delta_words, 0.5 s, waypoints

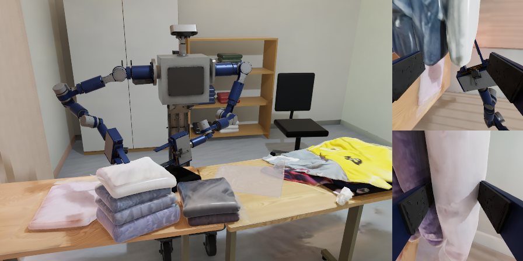R -315 613 1220, 56 42 -72, 26 -91 -33, 55. L -177 621 1314, -80 14 -59, -11 -99 -8, 83. Camera 848, 0 34 94, 100 0 0

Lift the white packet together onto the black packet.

R right 9 up 1 away 52 tipaway 0 close 26 L left 11 up 1 near 9 tipaway 0 close 1
